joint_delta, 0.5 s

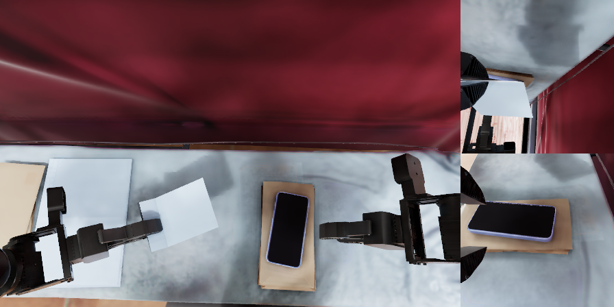R joints 9 -34 12 -98 -83 69 -14, 230 -156 102, 2 57 -82, -4 -82 -57, 50. L joints 14 42 -16 -74 74 43 -47, 232 202 106, 34 -88 -33, 11 -31 94, 2. Camera 156 33 780, 33 3 -94, 4 -100 -2

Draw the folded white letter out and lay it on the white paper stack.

R500500500500500500500501 L633486612493598428528498
